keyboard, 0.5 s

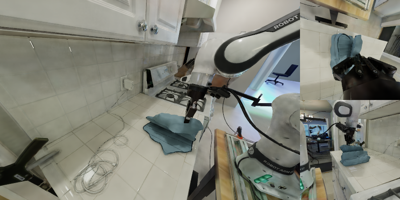R 195 302 341, -16 94 -30, -32 -34 -89, 7. Camera 455, 4 51 86, 100 -7 0

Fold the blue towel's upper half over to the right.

> d30 r24 w56 k11 j6 x7
